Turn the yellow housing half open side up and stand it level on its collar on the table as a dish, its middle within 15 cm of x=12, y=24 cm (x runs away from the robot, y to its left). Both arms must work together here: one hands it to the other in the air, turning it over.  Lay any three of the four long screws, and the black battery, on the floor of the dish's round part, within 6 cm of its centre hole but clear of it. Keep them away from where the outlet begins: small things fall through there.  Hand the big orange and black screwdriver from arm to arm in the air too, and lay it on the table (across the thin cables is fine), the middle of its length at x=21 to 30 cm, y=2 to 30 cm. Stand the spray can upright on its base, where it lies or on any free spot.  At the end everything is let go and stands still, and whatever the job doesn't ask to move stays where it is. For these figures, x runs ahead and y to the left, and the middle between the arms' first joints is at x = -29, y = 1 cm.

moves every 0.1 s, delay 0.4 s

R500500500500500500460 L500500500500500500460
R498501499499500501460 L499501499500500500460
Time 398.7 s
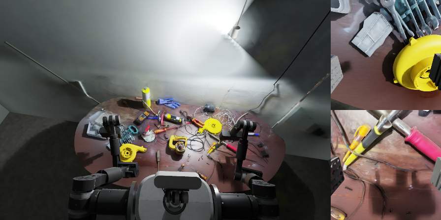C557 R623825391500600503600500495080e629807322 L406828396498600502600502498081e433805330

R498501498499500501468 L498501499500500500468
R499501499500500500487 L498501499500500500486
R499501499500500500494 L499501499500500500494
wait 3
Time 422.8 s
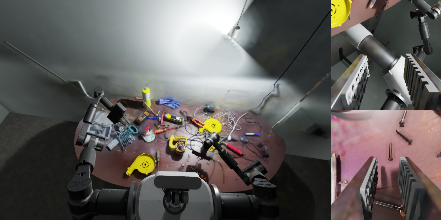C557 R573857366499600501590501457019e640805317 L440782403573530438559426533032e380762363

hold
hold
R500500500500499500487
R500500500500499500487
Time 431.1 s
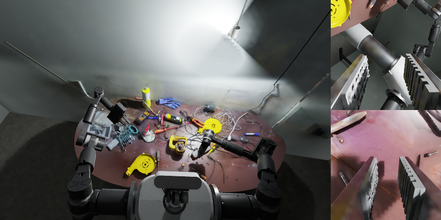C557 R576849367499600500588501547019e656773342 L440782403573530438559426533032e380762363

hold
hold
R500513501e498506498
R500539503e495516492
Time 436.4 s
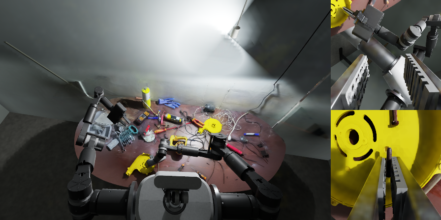C557 R480852353473596504585522547005e585772350 L440782403573530438559426533032e380762363

R500500500500500500514
R500500500500500500513
R500500500500500500505
hold
hold
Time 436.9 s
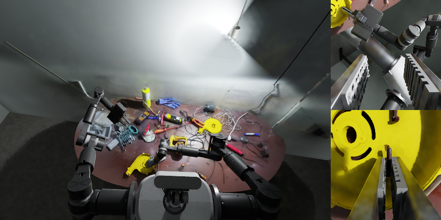C557 R480852353473596504585522547016e585773349 L440782403573530438559426533032e380762363

hold
hold
hold
hold
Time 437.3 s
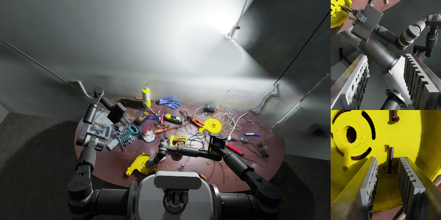C557 R480852353473596504585522547018e585772350 L440782403573530438559426533032e380762363

hold
R501485494e504495504
R506453480499500501500e508484512
R513432471e512475518
R515444479502499500500e510477515
R508475493e504488507
R502494499
R501500500
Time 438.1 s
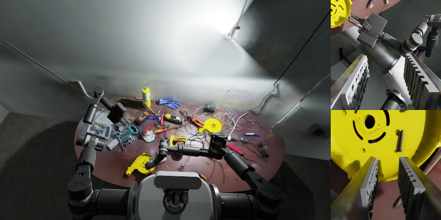C557 R483834344473596502585523547018e587768352 L440782403573530438559426533032e380762363

hold
hold
R506503504501498500500e506498503
R526513513503493497500e521492510
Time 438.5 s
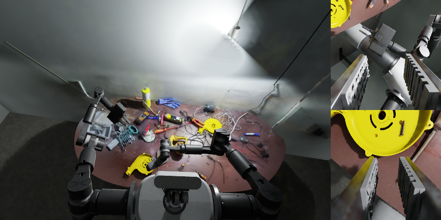C557 R484830343473596504585522548018e592764356 L440782403573530438559426533032e380762363

R554525525506488494500e540482517
R581532536507485491500e558471523
R605534542507483489500e572460522
R622529541505483488500e580451517
R632521535502486487500e583446508
R633512526500489488500e582444499
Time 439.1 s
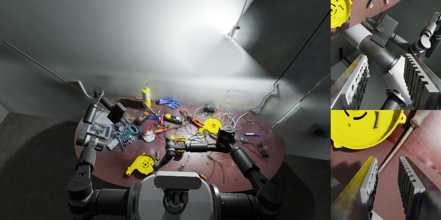C557 R504839350479598505577513563018e605757360 L440782403573530438559426533032e380762363

R622504516499492491500e575448490
R604499506498495494500e564454485
R578496500498498496500e548465484
R547496499498499497500e528479489
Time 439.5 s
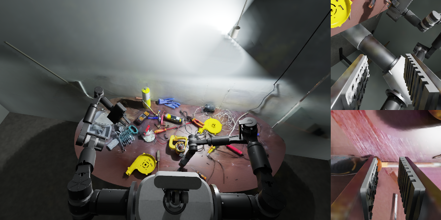C557 R555849360494600504559500580018e635738363 L440782403573530438559426533032e380762363

R519498500e511492495
R504499501
hold
hold
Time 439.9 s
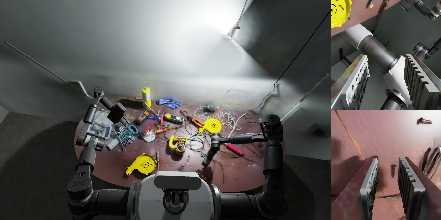C557 R589848359500600500554500584018e655724358 L440782403573530438559426533032e380762363

hold
R500514500e498510501
R502540500e494529502
R503546496e493533502
R502525494e496518501
R500507497
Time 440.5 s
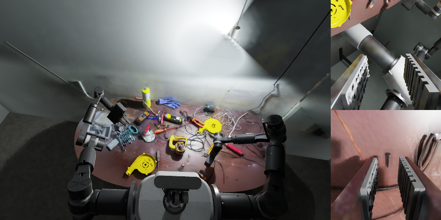C557 R589852360500600501554500584018e656726357 L440782403573530438559426533032e380762363

hold
hold
hold
R500500500500500500487
